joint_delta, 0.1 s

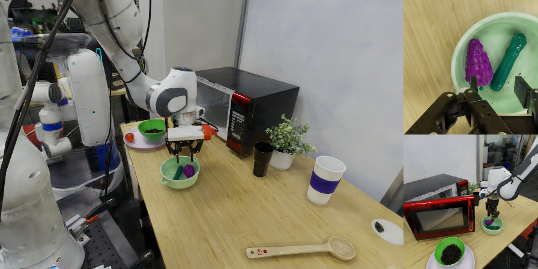R joints 8 8 0 -143 2 152 -52, 469 65 90, -1 0 -100, -83 55 1, 50. Camera 56 -472 596, 59 63 -50, 74 -68 1

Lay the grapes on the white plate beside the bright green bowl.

R499504501503499504502499
